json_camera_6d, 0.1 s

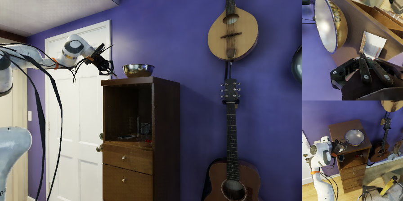R -233 -162 1106, 74 65 15, -66 75 -1, 1. Camera 253, 0 -100 0
{"arm": {"position": [-0.233, -0.162, 1.106], "rotation": [0.116, 0.092, -0.989, -0.660, 0.751, -0.007], "gripper": 0.001}}

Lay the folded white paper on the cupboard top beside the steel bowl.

{"arm": {"position": [-0.233, -0.162, 1.106], "rotation": [0.117, 0.091, -0.989, -0.660, 0.751, -0.008], "gripper": 0.028}}
